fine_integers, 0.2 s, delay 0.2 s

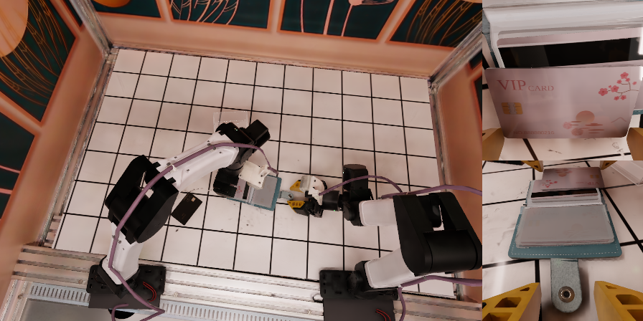R 236 -140 18, 20 88 -44, 97 -23 -3, 36. L 291 41 26, 2 7 -100, -96 28 0, 84. Camera 17 12 868, 36 0 -93, 2 -100 1
23595,-13989,1755,-17489,-13514,-10634,3567,29112,4085,2582,-18560,24659,669,8445

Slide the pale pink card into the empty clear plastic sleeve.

23471,-13970,1671,-17482,-13521,-10638,2724,28318,2997,3296,-18583,24560,913,8212
